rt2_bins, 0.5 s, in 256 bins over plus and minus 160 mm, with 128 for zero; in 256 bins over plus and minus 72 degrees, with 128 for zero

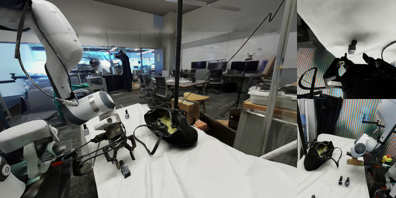R 412 -126 43, 4 -71 -71, 100 5 1, 65. Camera 319 -472 435, 51 81 -30, 84 -54 -4

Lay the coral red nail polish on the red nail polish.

0 127 226 169 135 130 165 62
